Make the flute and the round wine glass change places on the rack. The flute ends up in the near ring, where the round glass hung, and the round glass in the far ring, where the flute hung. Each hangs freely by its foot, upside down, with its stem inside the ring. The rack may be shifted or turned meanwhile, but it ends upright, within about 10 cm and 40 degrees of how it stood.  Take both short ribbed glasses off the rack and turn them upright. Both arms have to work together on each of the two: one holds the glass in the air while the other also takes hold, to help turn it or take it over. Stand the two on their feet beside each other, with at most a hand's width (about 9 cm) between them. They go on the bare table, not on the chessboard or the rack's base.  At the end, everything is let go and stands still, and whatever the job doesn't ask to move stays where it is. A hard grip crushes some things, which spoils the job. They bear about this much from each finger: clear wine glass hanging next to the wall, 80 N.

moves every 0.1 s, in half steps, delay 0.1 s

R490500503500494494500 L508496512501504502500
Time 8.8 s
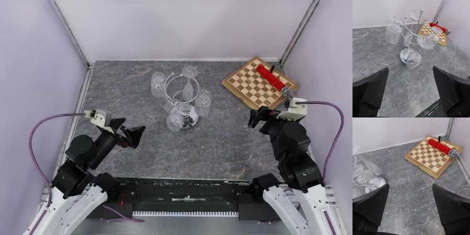C561 R574665348508517598598519489089 L457665340552506585583476450089

R481502506501486489500 L516492524503510503500
R458502513502468472500 L528488563507524508500
R435504520504452459500 L539476593516538510500
R411498525511438448500 L537480622524554509500
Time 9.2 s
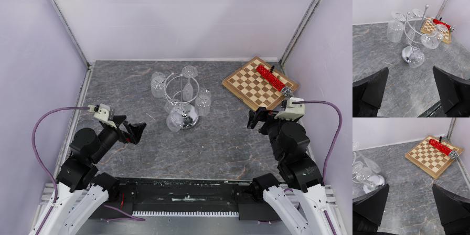C561 R571667349501519598599510497089 L457668350551514585585477452089

R399492525518430444500 L539480628534568508500
R395484520528426441500 L515488625545574505500
R395476513534426441500 L493492619556576504500
R395472505541424443500 L472506601564576504500
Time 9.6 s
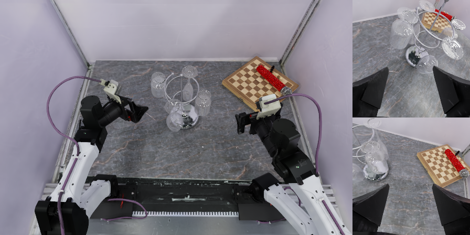C561 R557669352473519594594483530089 L456681375569519570572474436089

R393470499546424446500 L459512586571576506500
R393470493553424448500 L498496576574580509500
R392468487556424451500 L537480574574582511500
R390464477563426454500 L561458557568572511500
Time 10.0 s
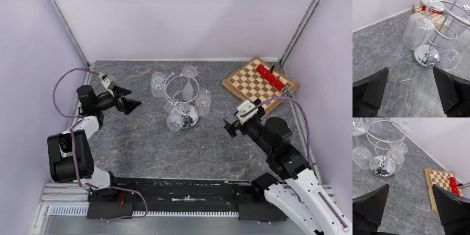C561 R543669352445516582570454555089 L451693392587507549549485414089

R393460470567426459500 L566456536557560510500
R396460461572426463500 L542462508540538507500
R401460455574428467500 L522466497528524504500
R402460446577428472500 L508478491515514502500
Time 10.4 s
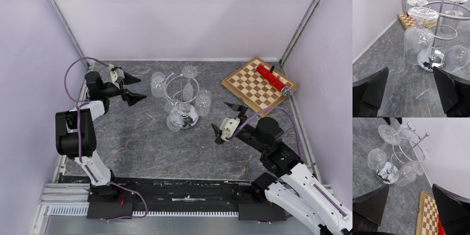C561 R528668348422511562537428559089 L459689397595502530530505405089

R404458437580428475500 L505480494511510501500
R411460427585430483500 L505482496509508501500
R415460419586430486500 L503482497508506500500
R425460412586432493500 L503484497506506500500
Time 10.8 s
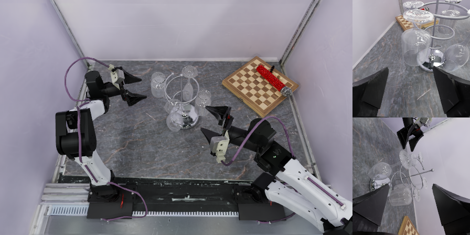C561 R515667339407507535508409540089 L459688397596502527527509404089

R431458410583434498500 L503490497
R449464423570448502500 L502492499
R463470434556458506500 L502496499
R480474456540474507500
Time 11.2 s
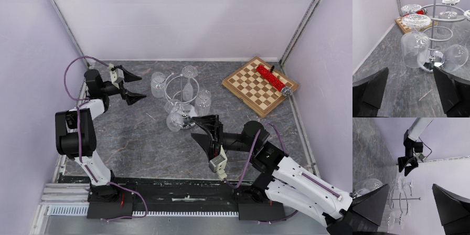C561 R506664329401503511498401511089 L459687397597501525525511404089

R489480472525484507500
R495482483516490505500
R498488486510492505500
R498492488507494504500
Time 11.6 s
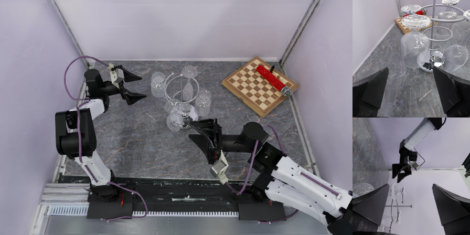C561 R505662327400501506499400502089 L459687397597501525525511404089

R497492490505494503500
R498494492503496503500
R498494494
R499496496
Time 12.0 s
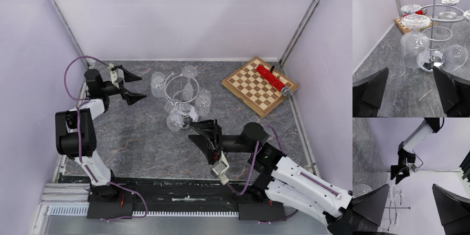C561 R505661326400500504500400499089 L459687397597501525525510404089

hold
hold
hold
hold
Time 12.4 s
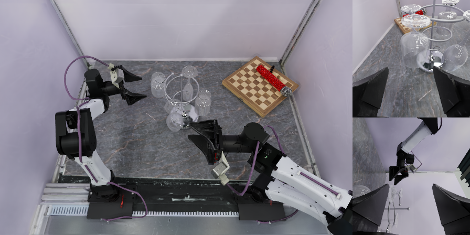C561 R505661326400499503501400499089 L460687397597501525525510404089

L509500501500502500500
L520502502500506500500
L545502505500514500500
L566504511500520500500
L574506515500524500500
L573510513500524500500
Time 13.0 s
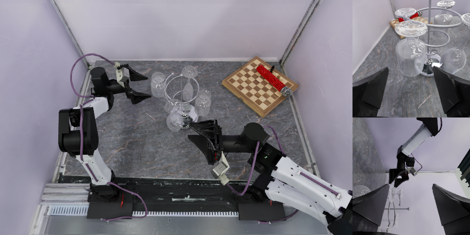C561 R505661326400499503501400499089 L471687397599501514514511402089

L559508509500520500500
L550504506500520500500
L535502504500516500500
L522502504502512499500
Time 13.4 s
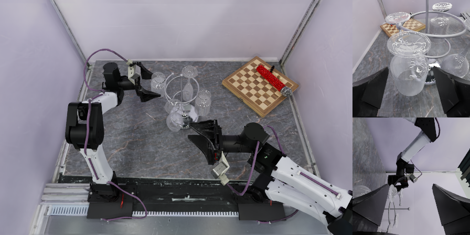C561 R505661326400499503501400499089 L478687398600501507506510401089

L509504501500508500500
L502506501
L501504502
hold
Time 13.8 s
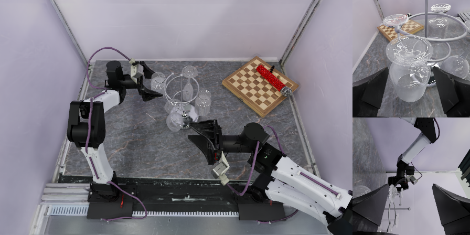C561 R505661326400499503501400500089 L479688398600501505505510401089

L501502502502504499467
L501502502502504499467
L501502502502502499476
L501502502500502500489
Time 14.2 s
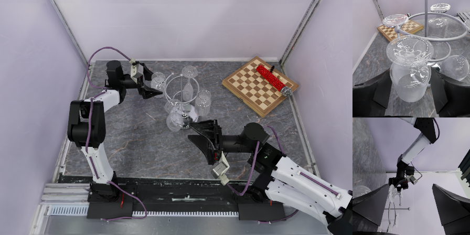C561 R505661326400499503501400500089 L479688398600501504504511401068

L501502502500500500489
L500502500500500500489
hold
hold
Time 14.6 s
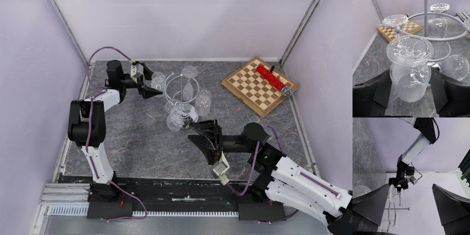C561 R505661326400499503501400500089 L479688398600501503503511401068

L500498500
L500494500
L500484500
L500474500
L500474500
L498476501
L498476501
L498476501
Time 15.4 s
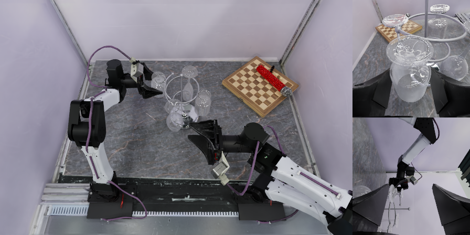C561 R505661326400499503501400500089 L479688398600501503503508400068

L498476501
L498476501
L498478501
L498478501506500500490
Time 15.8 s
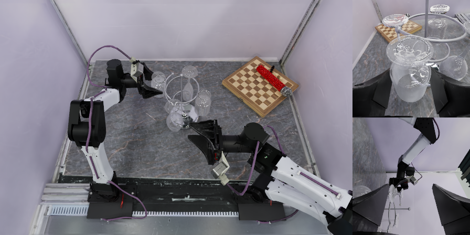C561 R505661326400499503501400500089 L479687398600502503503507400068

L498478501506500500490
L498480501508500500490
L499484498506500500490
L499488496
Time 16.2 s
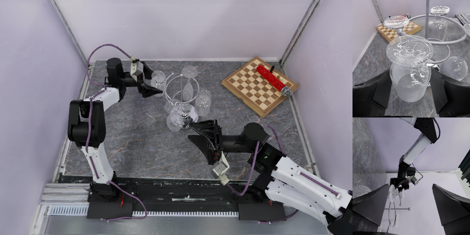C561 R505661326400499503501400500089 L479686399600502503503509400068

L499494498
hold
hold
hold
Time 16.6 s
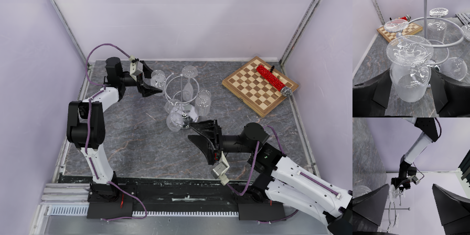C561 R505661326400499503501400500089 L479684398600502503503511401068

hold
L495502504499496498490
L490500507
L476500516500488500490
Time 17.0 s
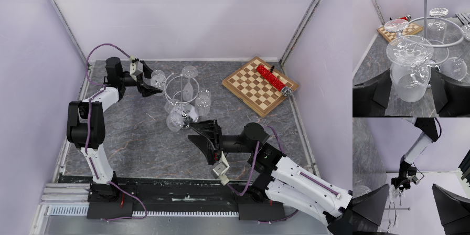C561 R505661326400499503501400500089 L479684399600501503503512401068

L464506519498484501490
L441504533496470501490
L422502540496458499490
L414492533491450499490
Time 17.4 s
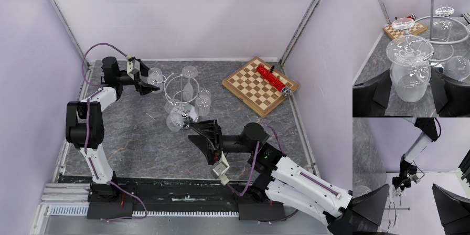C561 R505661326400499503501400500089 L473683403599502513513512402068

L413484524486446496490
L439458477465458488490
L465438433446470481490
L492430392429482472490
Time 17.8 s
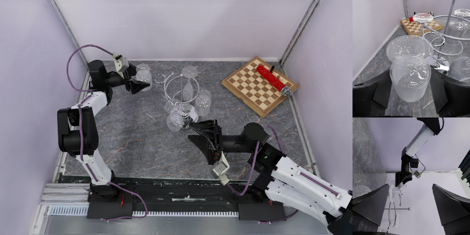C561 R505661326400499503501400500089 L463675399594502535535498406068

L506430370417488467490
L515452364405490464490
L522472366397490463490
L532490373390492461490
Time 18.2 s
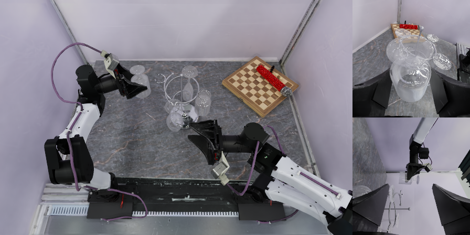C561 R505661326400499503501400500089 L464662379593499537535469411068

L540500377387492459490
L550508384387492457490
L556514389388492457490
L562518402390490456490
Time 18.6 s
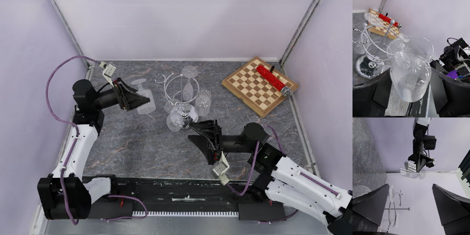C561 R505661326400499503501400500089 L472657357593499537526430434068

L568524414390488456490
L572530434391488458490
L575536450393486459490
L561538481410482467490
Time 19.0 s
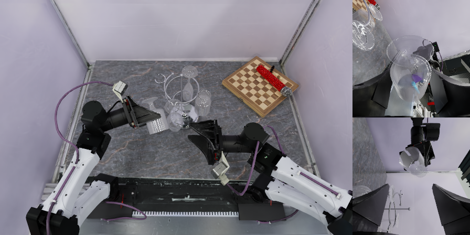C561 R505661326400499503501400500089 L484657338594498534509405470068

L547538504427480474490
L523528528451478484490
L509520537470478490490
L502512533483484493490
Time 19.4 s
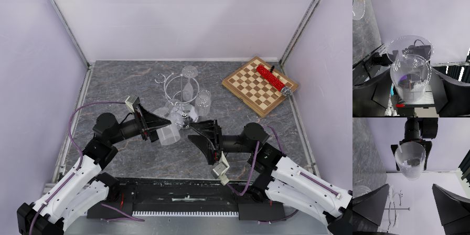C561 R505661326400499503501400500089 L489660335592501539502400497068

L502512527490490495490
L504514520493494496490
L505514515495496497490
L504512513
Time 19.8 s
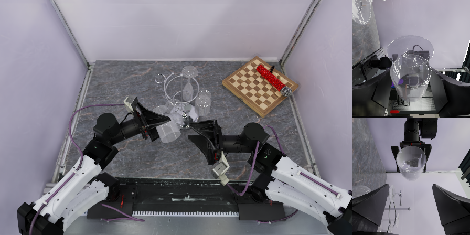C561 R505661326400499503501400500089 L489661337590501543501400501068

L504504511
L502496506
L501492502
L499494498
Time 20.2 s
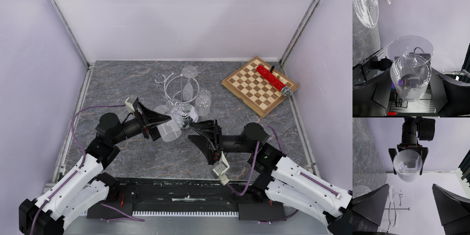C561 R505661326400499503501400500089 L490662338590501544500400502068

hold
hold
hold
hold
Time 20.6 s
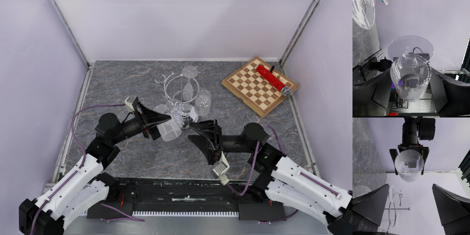C561 R505661326400499503501400500089 L490662338590500544500400501068

R494500502499498498500
R489500505
R468502512497492497500
R451498517498490499500
R430484511501490502500
R416462500507492508500
